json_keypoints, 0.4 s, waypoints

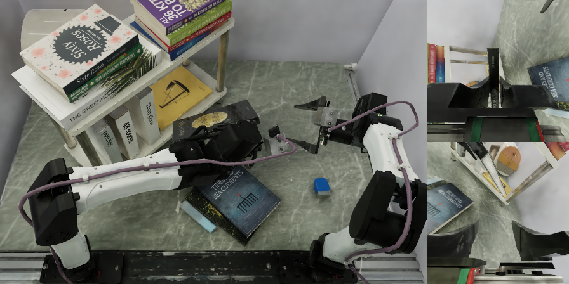R 330 -241 209, 35 92 -19, 83 -21 52, 80. L 290 -69 252, 82 -39 -42, -54 -29 -79, 18. Camera -180 6 957, 52 -4 -86, -1 -100 4
{"right": {"points": [287.9, -351.3, 231.9, 288.9, -231.0, 182.6, 371.6, -251.9, 234.7]}, "left": {"points": [191.5, -22.7, 302.5, 279.6, -75.1, 237.1, 300.4, -63.8, 267.4]}}

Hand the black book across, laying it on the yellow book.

{"right": {"points": [281.8, -382.7, 172.7, 287.1, -257.5, 135.0, 378.1, -294.0, 171.6]}, "left": {"points": [216.4, -73.6, 266.0, 319.0, -87.6, 204.0, 330.0, -80.7, 225.8]}}
